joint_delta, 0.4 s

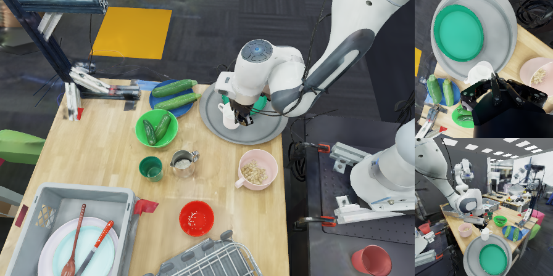R joints -67 22 42 -142 -43 156 -22, 443 -162 112, 3 -5 -100, -55 84 -6, 4. Camera 480 323 909, 6 -45 -89, -99 -14 0

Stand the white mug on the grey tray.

R565569427548425510556496
